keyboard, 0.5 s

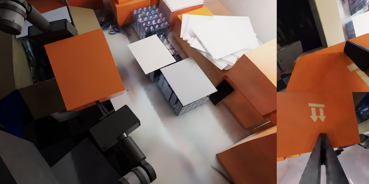R -150 622 271, -60 12 79, -80 0 -60, 0. L -313 617 557, 15 95 28, 98 -18 7, 85. Camera 958, 0 89 46, 100 0 0

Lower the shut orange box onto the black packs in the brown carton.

R> a24 r3 w9 L> a23 r14 w10 i1 e1 j1
